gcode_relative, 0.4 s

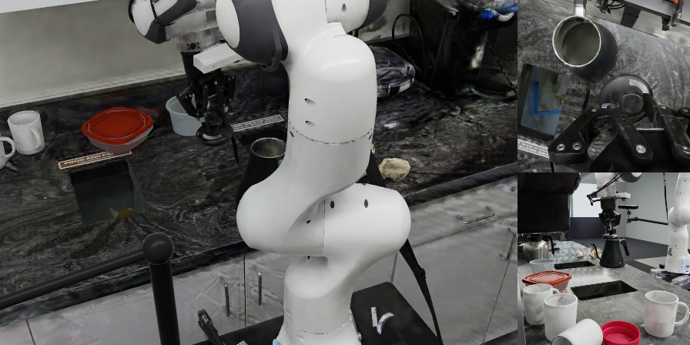R 456 19 209, -17 -9 -98, -31 95 -3, 38. Camera -609 353 864, 76 -31 -58, -38 -92 0

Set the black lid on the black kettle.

G91 G1 X-13.2 Y-37.8 Z0.9 A0.1 B1.0 C0.0 S0.0
